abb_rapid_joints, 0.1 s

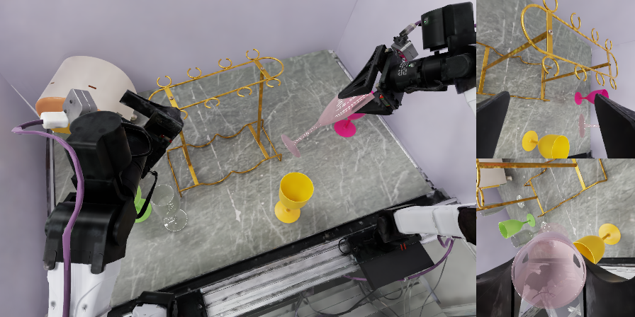R joints -5 70 93 -73 -27 42, 255 -229 346, 61 41 -68, -35 -63 -69, 51. L joints -23 56 78 -41 -8 -51, 277 182 391, 91 -25 -33, 6 -70 71, 91. Camera -85 147 833, 49 -16 -86, -32 -95 0
T_ROB_R: MoveAbsJ [-5.3,70.2,92.9,-73.4,-27.0,41.6], vmax, fine, tool0;
T_ROB_R: g_MoveTo 51.5;
T_ROB_L: MoveAbsJ [-23.2,56.5,77.7,-40.9,-7.8,-50.7], vmax, fine, tool0;
T_ROB_L: g_MoveTo 90.9;

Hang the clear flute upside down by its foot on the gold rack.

T_ROB_R: MoveAbsJ [-1.3,69.9,93.8,-65.5,-35.4,58.4], vmax, fine, tool0;
T_ROB_R: g_MoveTo 11.2;
T_ROB_L: MoveAbsJ [-29.8,56.3,73.9,-29.1,-16.5,-66.4], vmax, fine, tool0;
